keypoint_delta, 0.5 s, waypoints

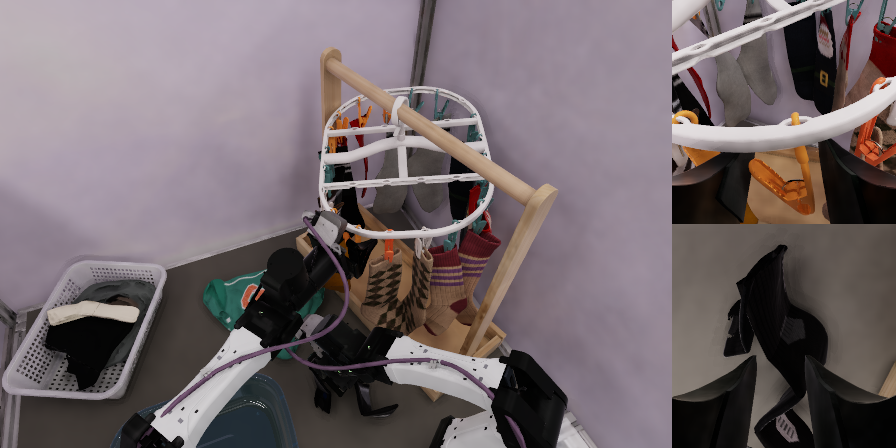R -7 920 382, -37 87 33, 61 -4 79, 36. L 40 629 536, 66 -16 74, 75 -1 -67, 50. Camera 1013, -1 74 67, 100 1 0

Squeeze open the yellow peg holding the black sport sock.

R560463452474472531475477519 L534482460490495510493494500
